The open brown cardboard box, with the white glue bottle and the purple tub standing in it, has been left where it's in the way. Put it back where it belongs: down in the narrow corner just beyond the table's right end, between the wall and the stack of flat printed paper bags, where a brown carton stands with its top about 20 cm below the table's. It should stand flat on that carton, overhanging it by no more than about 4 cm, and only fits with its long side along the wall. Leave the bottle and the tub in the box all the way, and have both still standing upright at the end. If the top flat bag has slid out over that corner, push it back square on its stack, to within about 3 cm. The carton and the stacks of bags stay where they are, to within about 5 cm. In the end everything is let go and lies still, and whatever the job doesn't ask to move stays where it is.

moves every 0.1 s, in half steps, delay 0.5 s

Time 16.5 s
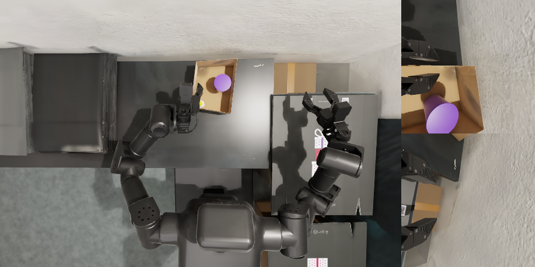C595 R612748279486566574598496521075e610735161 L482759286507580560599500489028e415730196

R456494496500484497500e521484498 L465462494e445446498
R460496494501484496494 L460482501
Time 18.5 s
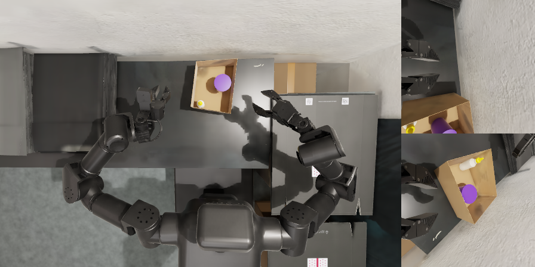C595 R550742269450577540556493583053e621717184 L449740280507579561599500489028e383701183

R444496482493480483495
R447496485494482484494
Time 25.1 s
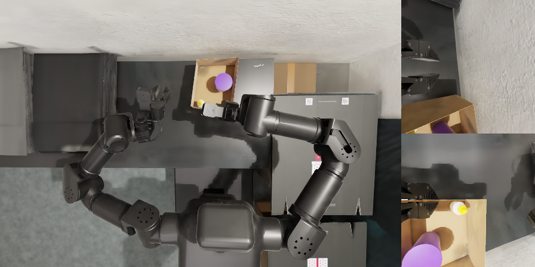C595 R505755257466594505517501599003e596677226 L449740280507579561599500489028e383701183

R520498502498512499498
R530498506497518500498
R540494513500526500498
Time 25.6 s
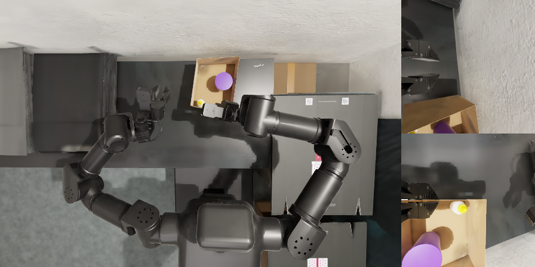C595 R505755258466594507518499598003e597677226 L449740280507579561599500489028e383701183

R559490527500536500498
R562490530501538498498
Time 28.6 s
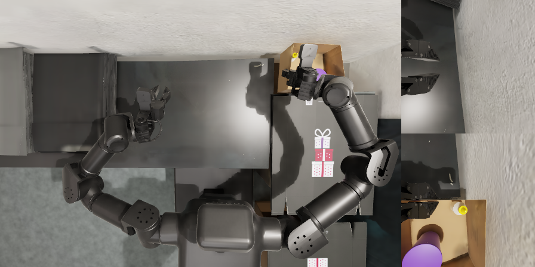C595 R585750299501594534600500495003e621678209 L449740280507579561599500489028e383701183

R514502505
R512502504
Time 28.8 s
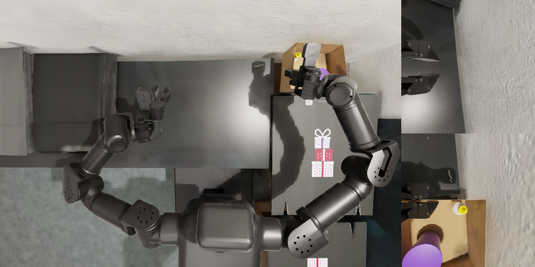C595 R587750300502594534600500495003e621678209 L449740280507579561599500489028e383701183

R509502501
R509502504
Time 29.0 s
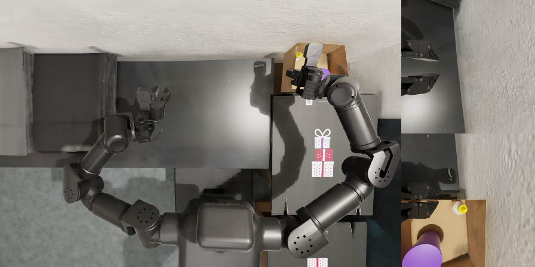C595 R589750300502594534600500494003e621678208 L449740280507579561599500489028e383701183

R512502504
R512502504
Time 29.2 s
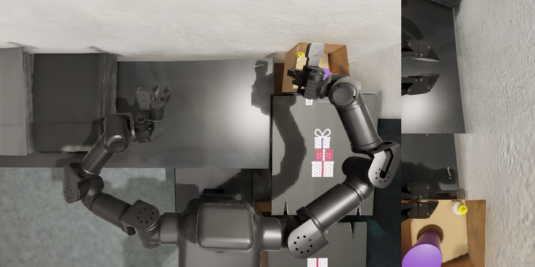C595 R590750300502594534600500494003e622678208 L449740280507579561599500489028e383701183

R506502502
hold
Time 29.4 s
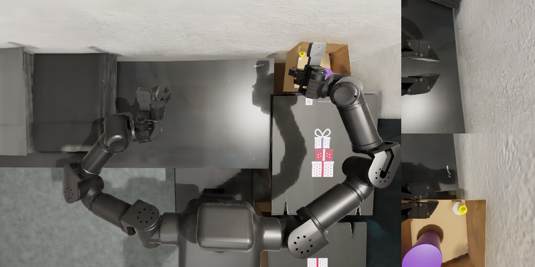C595 R591750301502594534600500494003e622678208 L449740280507579561599500489028e383701183

hold
hold
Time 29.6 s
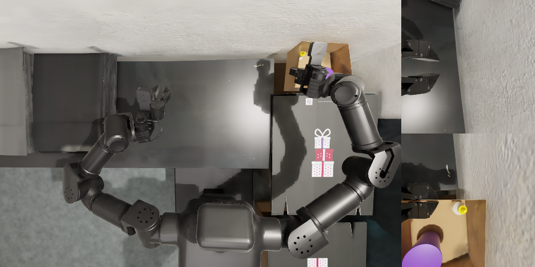C595 R592750301502594534600500494003e621677208 L449740280507579561599500489028e383701183

hold
hold
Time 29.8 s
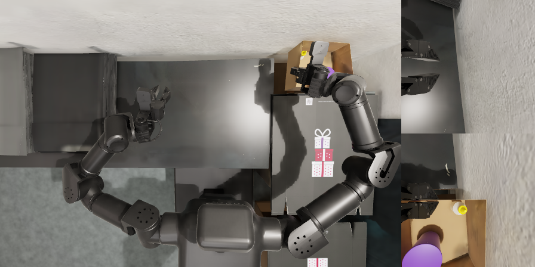C595 R593750302502594535600500494003e621677209 L449740280507579561599500489028e383701183

R501508498
R500512500
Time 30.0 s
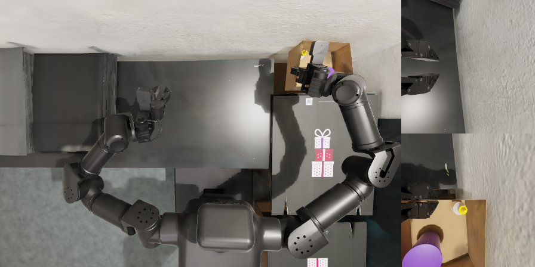C595 R593750302502594534600500494003e621677209 L449740280507579561599500489028e383701183

R502526501
R500536503
R503552500
R503562500
R503570495
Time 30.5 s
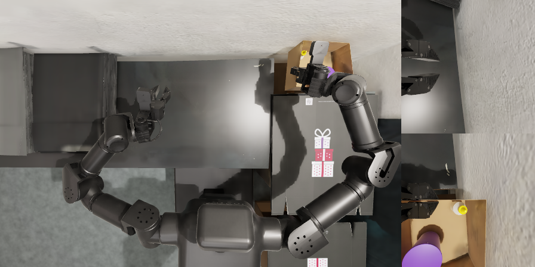C595 R593751302502594534600500494003e621677209 L449740280507579561599500489028e383701183

R501574496
R503576495
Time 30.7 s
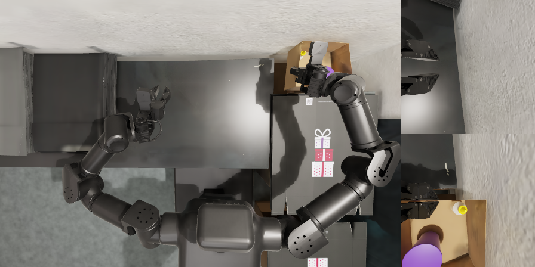C595 R593753303502594535600500494003e621678209 L449740280507579561599500489028e383701183

R503578495
R503578495
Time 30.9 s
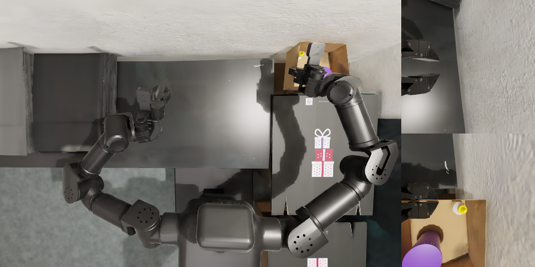C595 R593758303502594535600500494003e620680209 L449740280507579561599500489028e383701183

R502578494e487542501
R502574494e484544501
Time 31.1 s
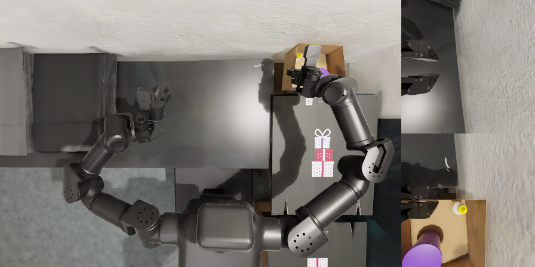C595 R593765303502594535600500494003e620682209 L449740280507579561599500489028e383701183

R499572494
R500566497
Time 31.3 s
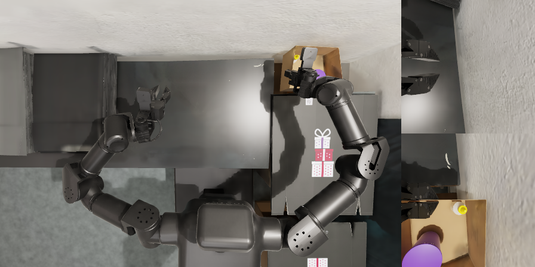C595 R594772303502594535600500494003e619685210 L449740280507579561599500489028e383701183

R502562497
R503556495
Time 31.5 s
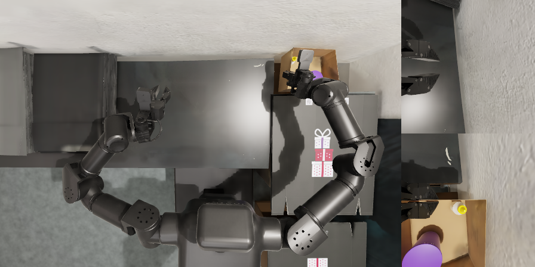C595 R594779303502594535600500494003e618688210 L449740280507579561599500489028e383701183

R503552495
R502546497
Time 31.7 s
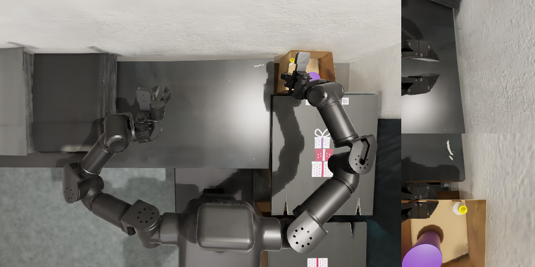C595 R594787303502594534600500494003e616692210 L449740280507579561599500489028e383701183

R502540497
R502524497
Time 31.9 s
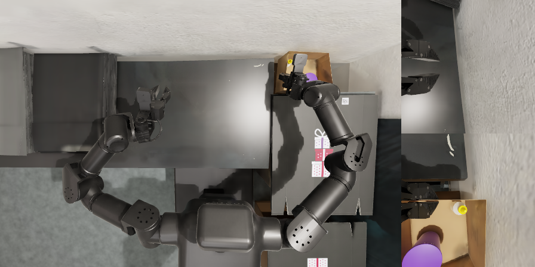C595 R594793303502594535600500494003e614695211 L449740280507579561599500489028e383701183

R504520498
R504522498
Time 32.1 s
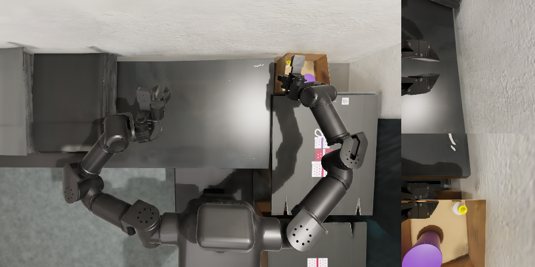C595 R594798303502594534600500494003e613697211 L449740280507579561599500489028e383701183

R502520497
R502518497
